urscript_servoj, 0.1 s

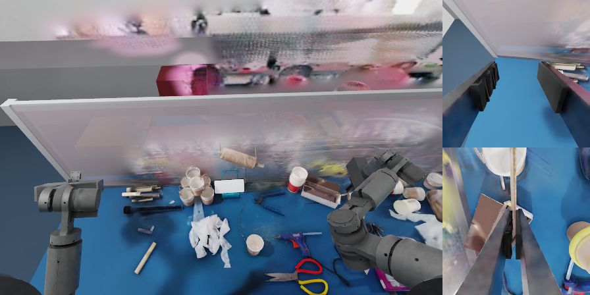R joints 136 -95 -19 -87 -43 83 34, 604 -582 133, 19 -7 -98, -98 -4 -19, 3. L joints 76 103 -89 -118 48 90 -6, 521 527 301, 64 34 -69, 27 -94 -21, 43. Torso joints 194. Base. Camera 59 0 960, 71 1 -71, 0 -100 -1
servoj([2.3718, -1.6526, -0.3384, -1.5130, -0.7422, 1.4401, 0.5966]) # right
rq_move(246) # right
servoj([1.3273, 1.7983, -1.5560, -2.0556, 0.8456, 1.5705, -0.1014]) # left
rq_move(140) # left
set_torso([0.194])
set_base([0.000, 0.000, 0.0000])

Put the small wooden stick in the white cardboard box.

servoj([2.3432, -1.6228, -0.4444, -1.4553, -0.6860, 1.4374, 0.7794]) # right
rq_move(255) # right
rq_move(142) # left
set_base([0.000, 0.000, -0.0004])
